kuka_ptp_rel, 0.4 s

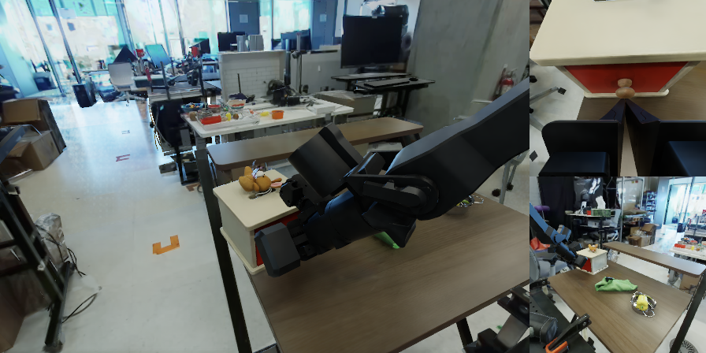R joints 34 141 89 2 13 19, 498 291 64, 65 17 -74, 19 -98 -5, 0. Camera 199 450 365, 84 -30 -46, -36 -93 -4

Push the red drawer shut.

PTP_REL {A1 1.77, A2 -10.81, A3 -10.15, A4 -1.18, A5 1.13, A6 1.31}
GRIP(22.1)
